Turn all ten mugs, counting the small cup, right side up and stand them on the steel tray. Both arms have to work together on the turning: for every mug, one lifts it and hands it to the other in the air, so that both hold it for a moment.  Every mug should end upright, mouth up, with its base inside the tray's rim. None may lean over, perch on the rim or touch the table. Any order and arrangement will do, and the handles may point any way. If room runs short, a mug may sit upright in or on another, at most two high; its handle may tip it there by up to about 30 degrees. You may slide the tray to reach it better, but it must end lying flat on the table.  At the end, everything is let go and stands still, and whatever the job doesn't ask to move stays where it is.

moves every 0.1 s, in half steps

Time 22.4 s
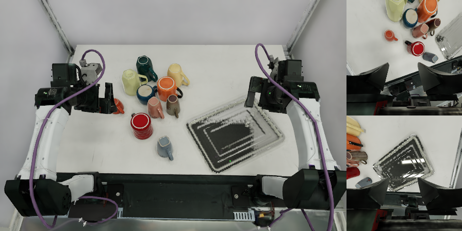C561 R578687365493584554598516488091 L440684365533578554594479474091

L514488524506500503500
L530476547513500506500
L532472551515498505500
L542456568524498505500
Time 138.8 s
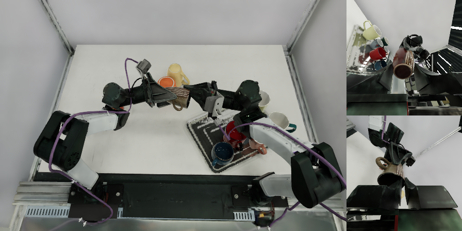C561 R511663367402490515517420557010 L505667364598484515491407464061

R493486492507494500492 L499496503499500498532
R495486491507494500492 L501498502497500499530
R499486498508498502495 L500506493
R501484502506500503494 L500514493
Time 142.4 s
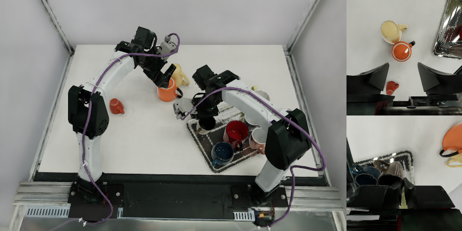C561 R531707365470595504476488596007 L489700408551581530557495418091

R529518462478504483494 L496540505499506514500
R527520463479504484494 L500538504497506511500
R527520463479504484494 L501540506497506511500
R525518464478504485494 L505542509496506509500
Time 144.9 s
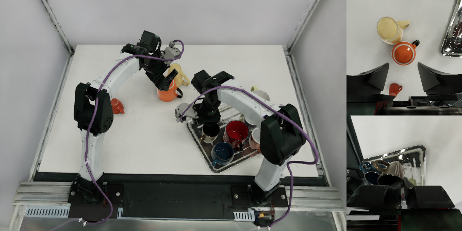C561 R536713358481598491482505598007 L491708410547583528552499415091

R500514500504530507494 L527570507501510502500
R493506509510520508494 L522578506498504504500
R493504511510512506494 L514582504498500504500
R494500513510506506494 L510576506
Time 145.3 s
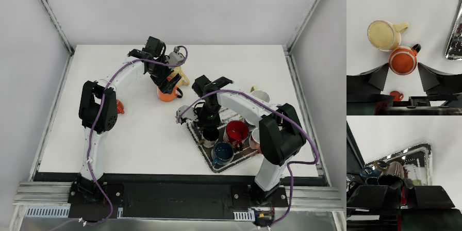C561 R537717356480598491490507599007 L494716411549583527550499413091

R493500516510504506494 L506572503
R495504515510502506494 L506562503
R493508516510502506494 L505554501
R494506513509502504494 L501536497
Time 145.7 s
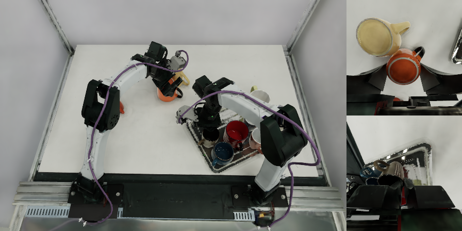C561 R537717356480598492491506599007 L495722413549583527549500413091

R494502513507502505494 L494520494496496505500
R494502513506502503494 L492516491496496505460
R494502513506502503494 L491516489496496505460
R494502513506502503494 L490516492496496505460
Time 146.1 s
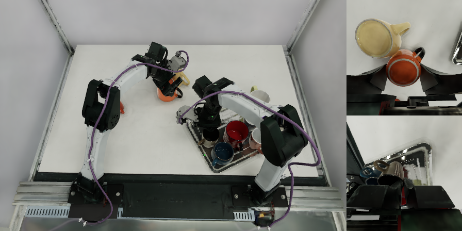C561 R537717356480598492491506599007 L496723413549583527549500413086

R494502513506502503494 L490516492496496505460
R494502513506502503494 L491516489496496505460
R494502513506502503514 L490516492496496505490
R494502513506502503513 L492516491496496505490
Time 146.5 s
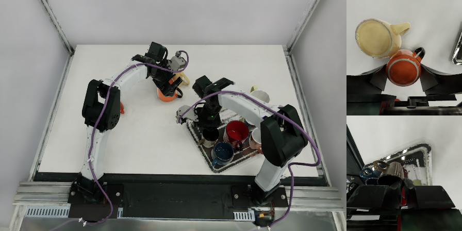C561 R536718357479598494492505600013 L496723413549583528549500413086

R495500512506500503512 L492516491496496505490
R500496504 L492514491496498505490
R503494501 L492516491496498505490
R503494498 L492514491496498505490
